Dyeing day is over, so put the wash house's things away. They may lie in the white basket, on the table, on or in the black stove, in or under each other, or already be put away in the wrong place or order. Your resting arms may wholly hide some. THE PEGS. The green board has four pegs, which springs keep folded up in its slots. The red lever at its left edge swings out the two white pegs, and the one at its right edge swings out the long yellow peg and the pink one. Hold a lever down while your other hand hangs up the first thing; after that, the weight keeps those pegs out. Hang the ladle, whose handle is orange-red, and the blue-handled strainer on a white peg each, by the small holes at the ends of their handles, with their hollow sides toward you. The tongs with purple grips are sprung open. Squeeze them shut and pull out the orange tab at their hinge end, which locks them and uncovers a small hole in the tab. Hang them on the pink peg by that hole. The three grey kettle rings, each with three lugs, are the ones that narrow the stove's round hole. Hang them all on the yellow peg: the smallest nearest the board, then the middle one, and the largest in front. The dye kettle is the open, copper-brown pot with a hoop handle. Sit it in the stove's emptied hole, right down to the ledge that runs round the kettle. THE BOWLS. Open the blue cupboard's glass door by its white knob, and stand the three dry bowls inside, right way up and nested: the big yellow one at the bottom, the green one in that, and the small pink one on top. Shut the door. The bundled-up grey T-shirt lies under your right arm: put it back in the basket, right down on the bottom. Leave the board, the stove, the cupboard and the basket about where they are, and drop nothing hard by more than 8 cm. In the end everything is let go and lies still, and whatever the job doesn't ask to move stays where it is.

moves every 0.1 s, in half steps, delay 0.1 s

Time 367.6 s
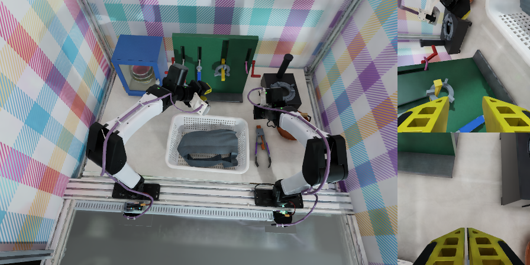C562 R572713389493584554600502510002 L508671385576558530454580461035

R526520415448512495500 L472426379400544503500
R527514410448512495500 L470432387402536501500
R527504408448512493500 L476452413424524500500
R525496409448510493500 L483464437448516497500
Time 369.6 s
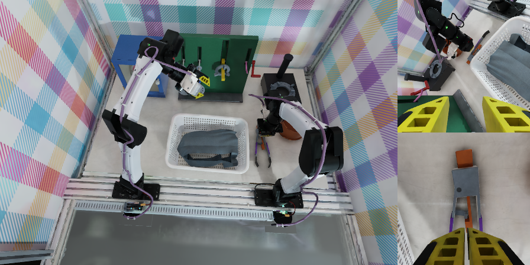C562 R578719363500600500600500500002 L506654374579559485446557438035

hold
hold
hold
hold
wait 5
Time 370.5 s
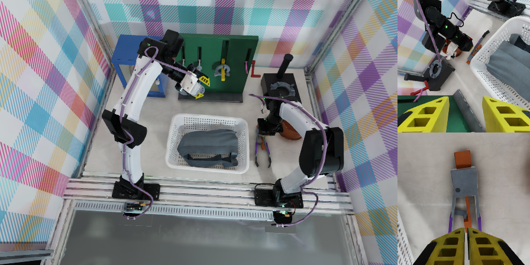C562 R578718363501600501600499500002 L506654374579559485446557438035

hold
hold
hold
hold
R500502502500500500540
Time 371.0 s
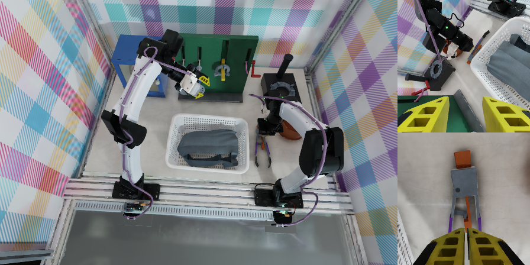C562 R578718363501600501600499500002 L506653374579559485446557438035

R500502502500500500540
R500502502500500500540
R500502502500500500522
R498506506502502502511
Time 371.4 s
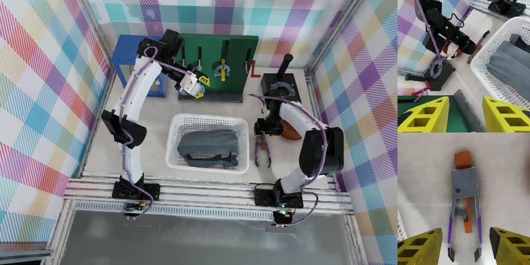C562 R578718363501600501600499500057 L506653374579559485446557438035

R499508510504502502500
R499530510506504502500
R498552506504506502500
R500566498500506502500
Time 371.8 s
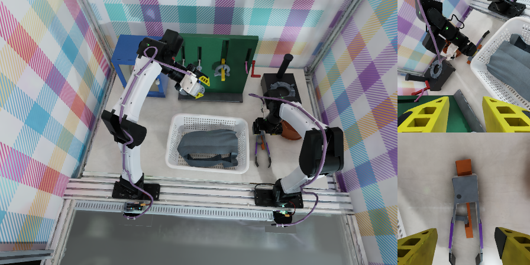C562 R578720365500600504600500499063 L506653374579559485446557438035

R500568498
R500564498496504500500
R500562496494502500500
R500552492492502500500
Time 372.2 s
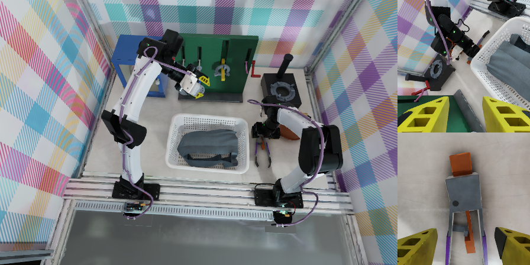C562 R578727364500600505600500497063 L506653374579559485446557438035

R501544488492502500500
R501532486492500500500
R501526486492500500500
R499522488492500500500
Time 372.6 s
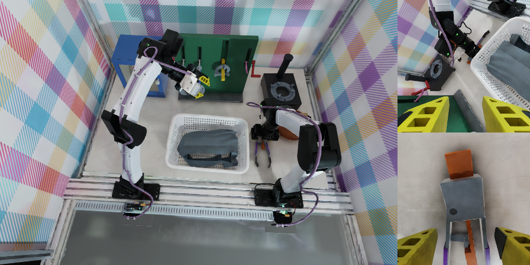C562 R578731364501600505600500497063 L506653374579559485446557438035

R501522488492500500500
R501522486490500501500
R501522486490500501500
R501518486492500500500
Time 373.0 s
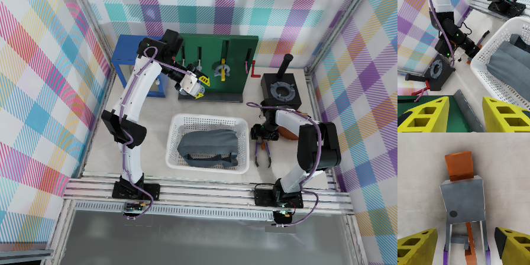C562 R578732364501600504600500497063 L506653374579559485446557438035

R499510490
R500504496
hold
hold
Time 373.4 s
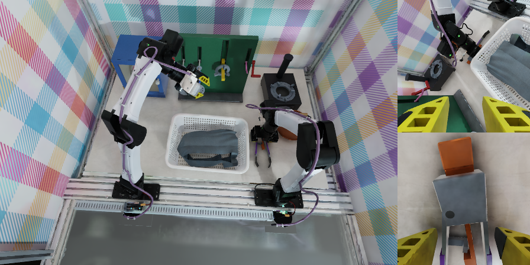C562 R578734363501600502600499497063 L506653374579559485446557438035

R500500500498500500460 L514506505500502494508
R500500500498500500460 L528510507499504490508
R500500500500500500460 L552536495493510484500
R500500502500500500465 L573550480485516477500
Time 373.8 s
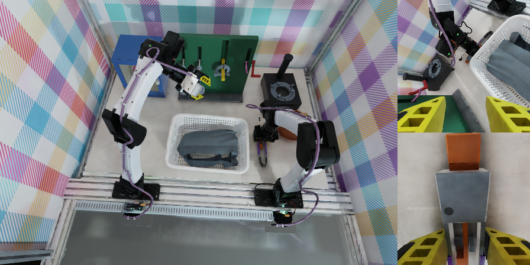C562 R578734363501600501600499497035 L507658375580558484446556437043

R500500498498500500465 L584570456477520475500
R500502496498500498465 L589574441473522473500
R501490490494500498490 L573564434475520477500
R503476482492500498490 L559552435477518479500
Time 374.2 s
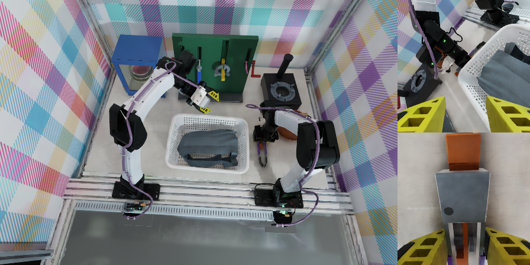C562 R578734363501600501600499497035 L516674368580552469443549434043

R503448476490500499490 L539526446483514483500
R502420470490500497490 L526508457487510487500
R498396458494500496490 L519488471493506488500
R495382448500500496490 L513480477495504490500
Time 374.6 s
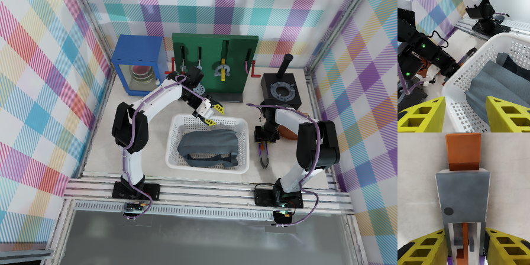C562 R578730360501600496600499497035 L520684361579546460441544433043

R494382424502500492490 L511478481496504492500
R491390404497498490490 L511478481496504492500
R495398392497496488490 L511482481494504494500
R500404386497494486490 L511482481494504494500
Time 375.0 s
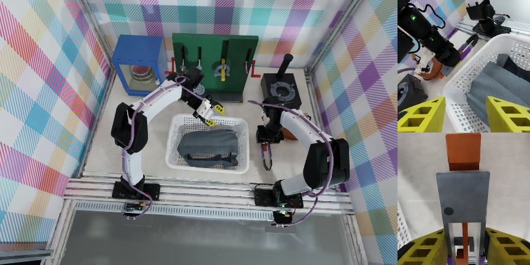C562 R576713349503600498600497499035 L521684361580546461441545433043

R510408383501490484490 L511482481494504494500
R520414379505486482490 L509482486496504494500
R526422391513476481490 L504486492
R529432402521466481490 L502490498
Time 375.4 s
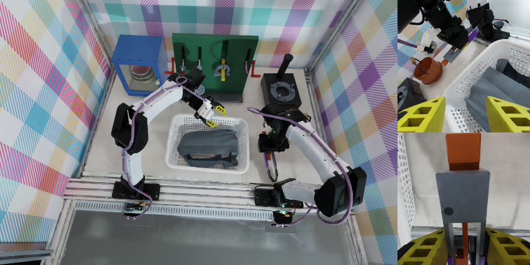C562 R574702337505600504600494506035 L522682359580543458441545433043

R532446414523452477490 L500494500
R542458422522442469490
R551470433524436461490
R557480443528434455467
